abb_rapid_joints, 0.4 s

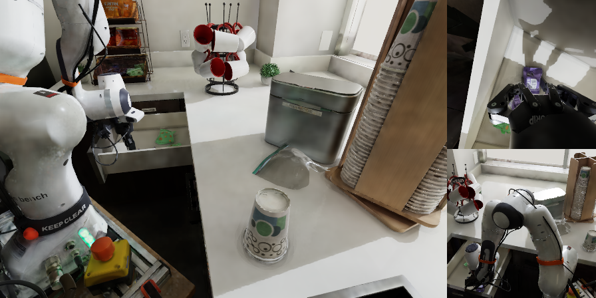R joints 31 27 5 -142 -19 169 74, 352 294 -149, 1 0 -100, 34 94 0, 46. Camera -64 -502 407, 68 48 -55, 58 -81 0
MoveAbsJ [31.3,27.2,5.0,-141.9,-19.3,169.5,74.1], vmax, fine, tool0;
g_MoveTo 45.6;

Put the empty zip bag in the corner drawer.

g_MoveTo 59.7;
